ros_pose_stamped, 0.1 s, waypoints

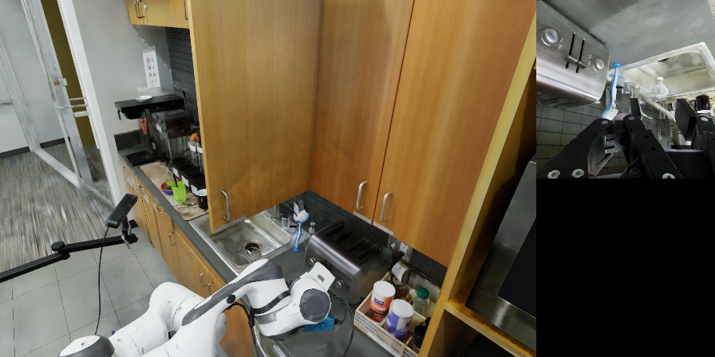R 334 -108 318, 48 62 -62, -79 61 0, 38. Camera -208 -630 1096, 55 69 -46, 78 -62 0
pose: {position: {x: 0.3336, y: -0.1079, z: 0.3177}, orientation: {x: -0.396, y: 0.808, z: 0.193, w: 0.391}}
gripper: {position: 0.0383}

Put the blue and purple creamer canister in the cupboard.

pose: {position: {x: 0.3828, y: -0.1318, z: 0.2755}, orientation: {x: -0.354, y: 0.803, z: 0.174, w: 0.447}}
gripper: {position: 0.0462}
